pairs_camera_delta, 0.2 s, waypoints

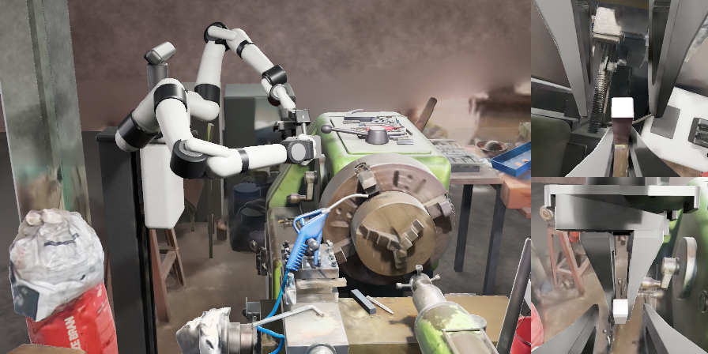R 93 -91 1847, -20 -8 98, 98 -8 19, 31. L 86 -78 1885, 10 97 -23, -98 6 -20, 9. Camera 610, 0 -94 -34

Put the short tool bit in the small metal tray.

R: position x=-1 y=+2 z=+3 rotation rx=-0.1 ry=-0.2 rz=+0.6 grip=+1 | L: position x=+1 y=+0 z=-2 rotation rx=+0.0 ry=+0.2 rz=-0.4 grip=-9
